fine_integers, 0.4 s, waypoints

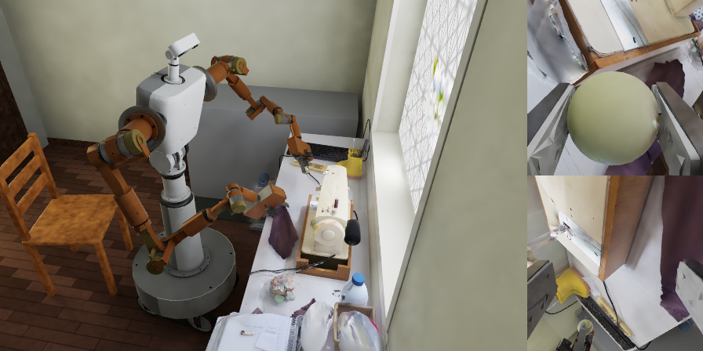R 444 -84 176, 44 61 -66, -68 -24 -69, 52. L 456 255 153, 46 -72 -53, -34 -69 64, 31. Camera 791 -1241 1163, -28 78 -56, 94 34 0
44404,-8353,17623,-19781,11499,-1063,5243,45637,25534,15281,22153,-1620,7360,3076

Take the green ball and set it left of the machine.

48412,-18105,17729,-22825,12517,-5734,5230,53505,32976,12388,25142,469,9173,1993
